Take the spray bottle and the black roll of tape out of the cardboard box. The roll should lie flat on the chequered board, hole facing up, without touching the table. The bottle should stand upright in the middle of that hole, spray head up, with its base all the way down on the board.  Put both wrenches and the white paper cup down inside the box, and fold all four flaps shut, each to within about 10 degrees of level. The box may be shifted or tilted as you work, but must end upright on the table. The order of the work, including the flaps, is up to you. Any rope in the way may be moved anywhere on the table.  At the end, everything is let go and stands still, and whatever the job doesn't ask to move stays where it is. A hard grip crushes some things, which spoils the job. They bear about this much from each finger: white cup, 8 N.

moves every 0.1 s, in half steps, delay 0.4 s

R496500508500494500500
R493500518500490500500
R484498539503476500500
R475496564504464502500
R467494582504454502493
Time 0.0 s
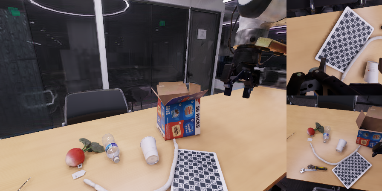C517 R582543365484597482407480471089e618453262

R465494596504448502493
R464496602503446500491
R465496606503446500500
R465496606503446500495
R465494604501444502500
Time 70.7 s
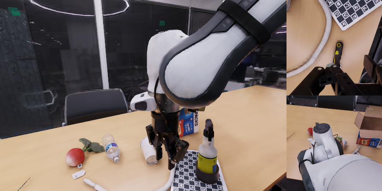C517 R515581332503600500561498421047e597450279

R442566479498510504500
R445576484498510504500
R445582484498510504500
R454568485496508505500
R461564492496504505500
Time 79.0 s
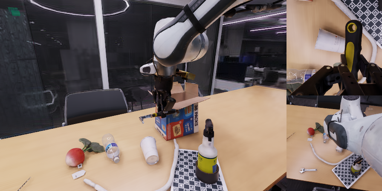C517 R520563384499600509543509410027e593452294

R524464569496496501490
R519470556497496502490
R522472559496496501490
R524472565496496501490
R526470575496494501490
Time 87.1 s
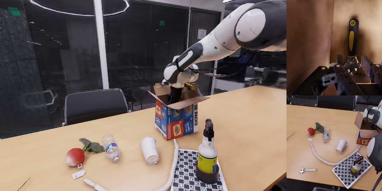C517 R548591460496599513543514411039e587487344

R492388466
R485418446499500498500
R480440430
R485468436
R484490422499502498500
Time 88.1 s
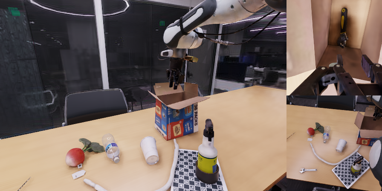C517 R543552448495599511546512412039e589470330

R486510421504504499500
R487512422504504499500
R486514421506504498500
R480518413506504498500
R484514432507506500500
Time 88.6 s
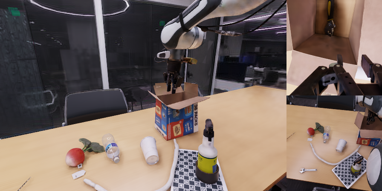C517 R537554432496600508548509412039e590463320

R483514430507504500500
R483516428507504500500
R478520417506504501500
R484516435506504501500
R481516432506504501500
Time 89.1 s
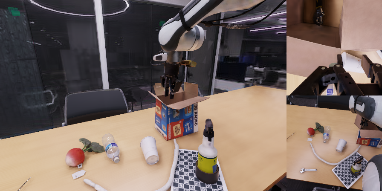C517 R532557418497600507549507413039e591459312

R480518430506504501500
R473522420506504501500
R479518438506504501500
R476518435506504501500
R477520432506504501500
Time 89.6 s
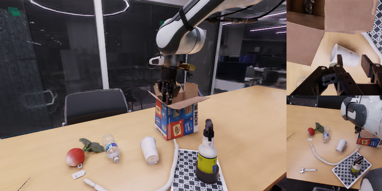C517 R527560405497600506550506414039e591456306

R471526424506504501500
R477520440507504502500
R476522438507504502500
R475522434507504502500
R471526424506502501500
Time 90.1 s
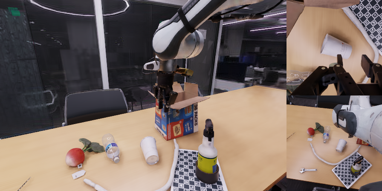C517 R521564392498600504551504414039e591455301

R478518441507504502500
R476520438507504502500
R475520436505504504500
R470526427504502502500
R477518442505502504500
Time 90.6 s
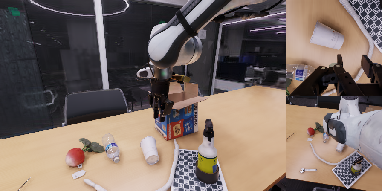C517 R515569380499600503553503415039e590454298

R474520439505502504500
R474520435505504504500
R469524426505504504500
R476518441505504504500
R474520439505504504500
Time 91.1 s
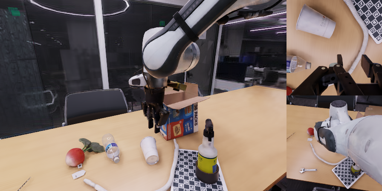C517 R510573368500600502554502416039e589453296

R473522438505502504500
R466526428
R474520445505502504500
R471524442
R470526440504502502500
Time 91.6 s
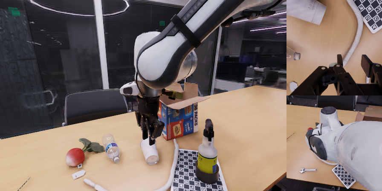C517 R504578355500600501556501417039e588453294

R463532430
R470528447
R466532445504502502500
R465534444
R459538436504500502500
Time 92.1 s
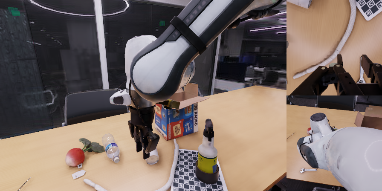C517 R498581342500600501557500418039e586453292

R468532451
R467534450
R463534448505500504500
R458538437
R466532451
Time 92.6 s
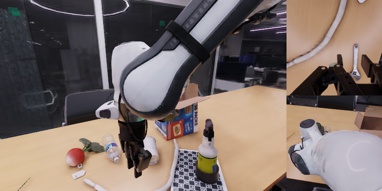C517 R492586329501600499558498418039e583454292

R462536449504500502500
R459540448
R454544445504500502500
R454562445
R457572452502500503500
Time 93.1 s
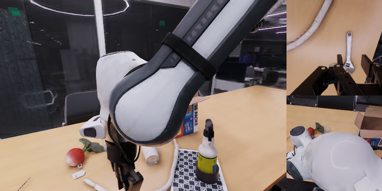C517 R487591317501600498559498419039e579456293

R461576462
R469574478
R474568492504500505500
R480558500505500504500
R482548503505502504500
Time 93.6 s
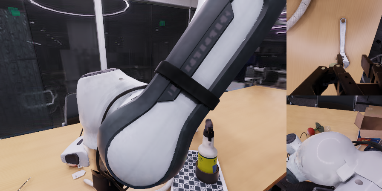C517 R482599306502600498560497420039e572459296

R482540503506502505500
R483532500505502506500
R483528500505502506500
R486528501506502505500
R486528501506500505500
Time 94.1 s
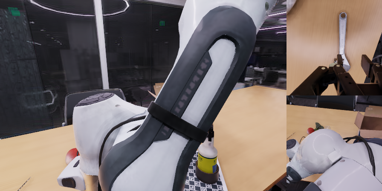C517 R481609304503600497560496420039e566464300

R486526501505500504500
R487520500504500505500
R486514501504502505500
R487510502506502505500
R487508502506502505500
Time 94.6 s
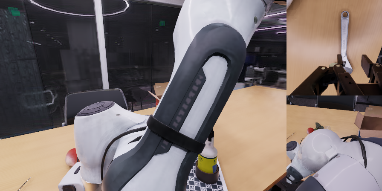C517 R480613304502600497560496420039e563466302

R488508501506500505500
R492508499
R494506499
R498504501
hold
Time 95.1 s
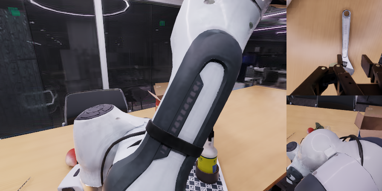C517 R479615304502600498560497420039e562467302

hold
hold
hold
hold
R500510500
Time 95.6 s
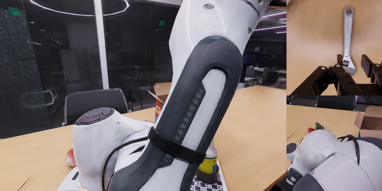C517 R478616304500600499560499420039e560468302

R500522500
R500534500500498500500
R500540500
R499538498497498500500
R497532500
R496526501500498500500
R496520501
R496520501
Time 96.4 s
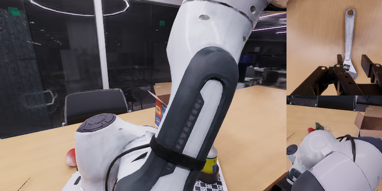C517 R479620304500600500561500421039e559470303

R496520498
R496516501
R496512501
R496506501
R496504501
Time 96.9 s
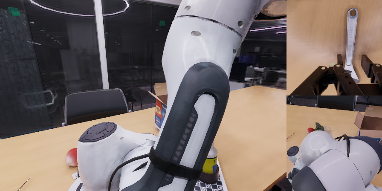C517 R479624304500600499562499421039e556472304

R497504500
hold
hold
R500502500500500500462
R500502500499498498462
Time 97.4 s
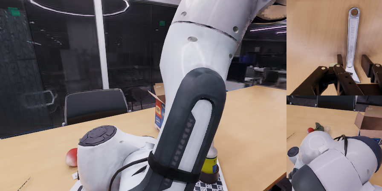C517 R479626304500600499562499421039e555473304

R500502500499498498464
R503504498499498498475
R506504498499498498484
R506504498499498498485
R506504498499498498485
R506504498
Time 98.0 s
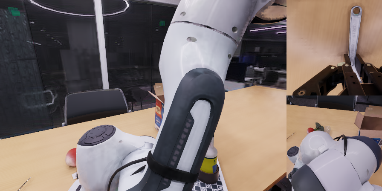C517 R478625304500600500562500421016e555473304

R506504498
R506504498
R506504498
R506504498
R506504498
R506504498
R506504498
R506504498
R506504498
R506504498
R506504498
R506490498
R506474498
R508434501
R511392504
R520360527
R533344548502502499490
R555352574502504499490
R573370590
R580396590502504499490
R578416584
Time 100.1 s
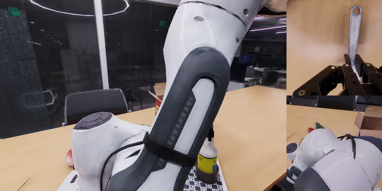C517 R476616305500600498562499422015e560469303

R571428572
R556444545499502498490
R552444543
R552442549498504501490
R556436561
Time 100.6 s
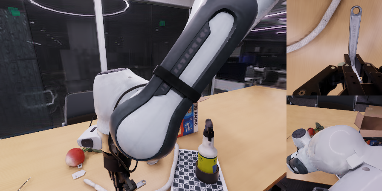C517 R484598323500600500560500420015e574459300

R550444550
R552442553
R552440553500502500490
R556436558
R546442545500504500490
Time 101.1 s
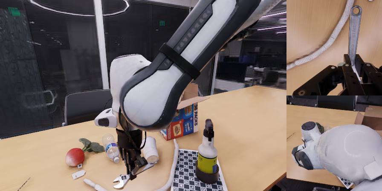C517 R491591334500600499559500419015e580457298

R544440549
R543438550
R544434559496504501490
R536442548
R536440551
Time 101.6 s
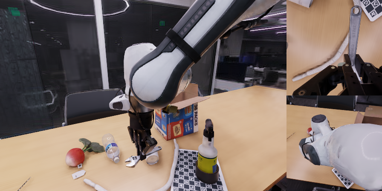C517 R498585346500600501558500418015e585455296

R537440552
R542434559497502502490
R534442545
R535440546496502505490
R534440549496502505490
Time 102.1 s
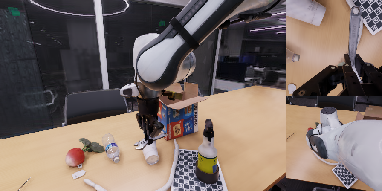C517 R505578358501600501556500417015e588454295

R538436557495504504490
R531444544495502504490
R530444547495502504490
R531446552495502504490
R536444561495502504490
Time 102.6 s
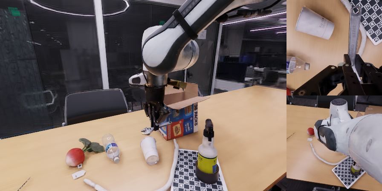C517 R511571370501600501555500416015e590453296

R526454548496502505490
R525458554496502505490
R524460559495502504490
R527460570495502504490
R519466556495500504490
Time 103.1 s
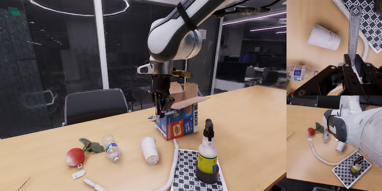C517 R518564382501600502553501415015e591453297

R523468560495500504490
R524468565495500504490
R528466577
R521470562
R522472566
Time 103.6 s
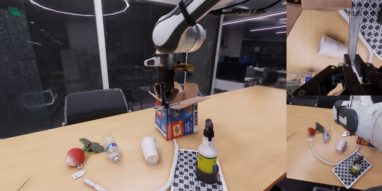C517 R524559394501600502551501414015e592454301

R523474570496500501490
R527472580
R522474566
R524474572497500502490
R526474575
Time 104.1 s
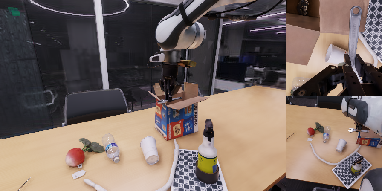C517 R530556406500600501550501413015e591457307

R529472586
R524476569498500501490
R524476572
R525476576
R528472587498500501490
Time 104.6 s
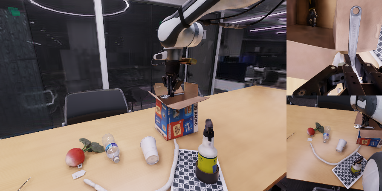C517 R535554419500600501548500413015e590460315

R523474570
R524482575
R524488579
R525490576497498502490
R525510576
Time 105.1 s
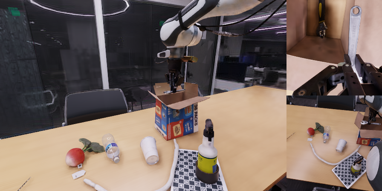C517 R541553433500600501547501412015e589466324

R524530575498500504490
R514526555
R507540540
R502550529
R498552524
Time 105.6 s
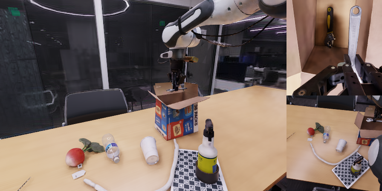C517 R546555445500600500546500411015e588473333

R498562521
R499568518
R500570513
R500574507
R502576503
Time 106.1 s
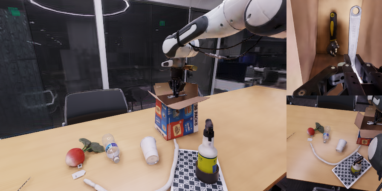C517 R548568451501600498545498411015e587481340

R502562503
R505562504
R504564505
R504548505
R504554505
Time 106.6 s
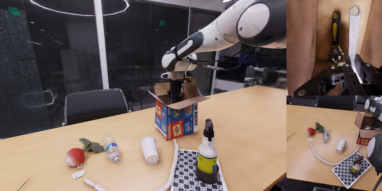C517 R548585452500600498545498411015e586487344

R502560506
R502546506
R503548508
R503544508
R503540508
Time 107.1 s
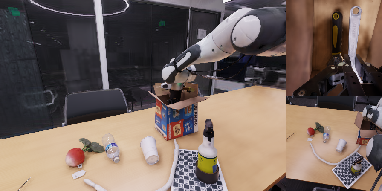C517 R548600452500600498545498411015e586492347

R503526508
R502520509
R502512509
R501508512
R501506512
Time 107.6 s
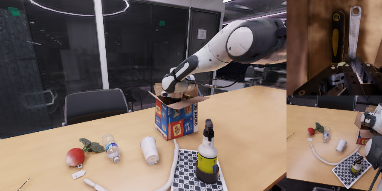C517 R548612451500600498545498411015e585497350

R501506512
R498504511
R497508512
R497514512
R497516512
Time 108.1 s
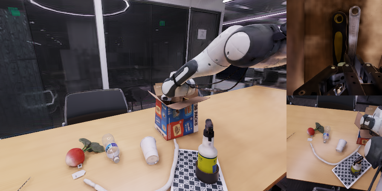C517 R549617451500600498545498411015e585499351

R497516512
R497518512
R497518512504498502514
R497518512504498502512
R497518512504498502512
R497518510
R497518510
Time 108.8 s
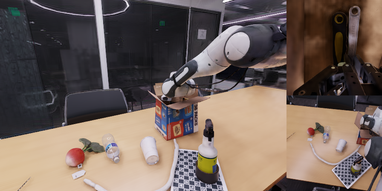C517 R549617451500600498545498411015e585499351

R497518510
R497518510
R497518510
R497518510
R497518510
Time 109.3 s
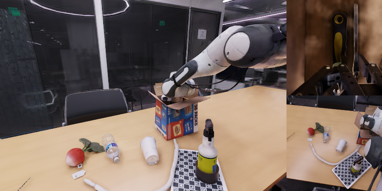C517 R549617451500600498546498411027e585499351

R497518510
R497518510
R497518510
R497518510
R497518510
R497518510
R497518510
R497518510
R497518510
R497478510
R497440512
R497394512
R497352510
R498322501
R501356494
R500360487
R501364484
R501352484
R499338486
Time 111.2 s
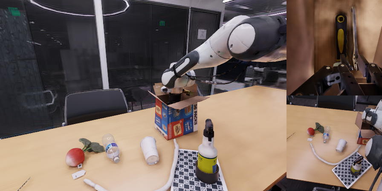C517 R548601455500600501546501411027e585494348

R498330484
R488342474497494502500
R476356465495490504500
R459384448494480502508
R445406436493472500508
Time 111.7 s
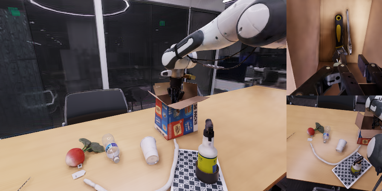C517 R548580455501600501546500411027e587486344

R436434425492466499515
R434454422492464499508
R440466423492464499506
R444474422492464499508
R446478418492464499508
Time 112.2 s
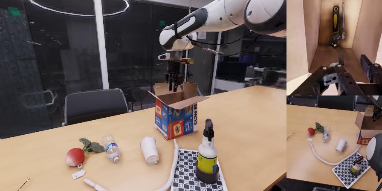C517 R542556449501600499553499415036e586480339

R447478412490464497508
R466476431493472498500
R466476431493472498509
R463478428493468498509
R454480419493466498507
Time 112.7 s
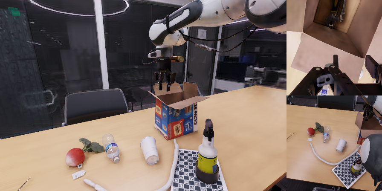C517 R528553437502600494570494429052e582478335

R450488413493462498507
R449494408492460496507
R460496417492462496507
R466508421490462497505
R470516423490460497506
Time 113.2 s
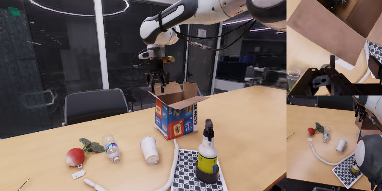C517 R519553428505600492580491441061e579476333

R480516433493464498505
R481528434493462498505
R480538437493462498505
R485538446494466499500
R487550452496466501500
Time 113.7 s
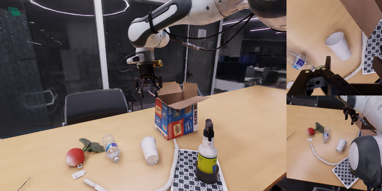C517 R507558413510599488592486463074e576476330

R488560457494464502500
R490566460494464502500
R491574462494466502508
R492578463495466504508
R494580465495466504506
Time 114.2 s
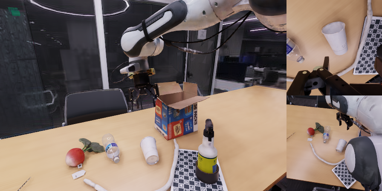C517 R503567403516598486597482484079e573476329

R495554474497476502500
R499554476497480502500
R500558477498480504500
R502564476498480504500
R502550479498484504500
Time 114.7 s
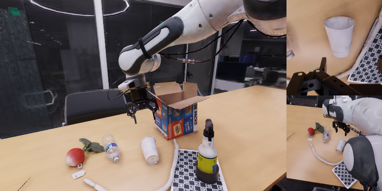C517 R502583397520597485598481504087e572478330

R501544482498488504500
R502536486498492504500
R502530489500494503500
R503526490501494504500
R502522493501494504500
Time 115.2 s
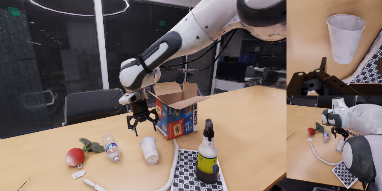C517 R503596393522597485597480514086e570481332

R502516493501496504500
R504512495
R503508498
R503508498
R503510498
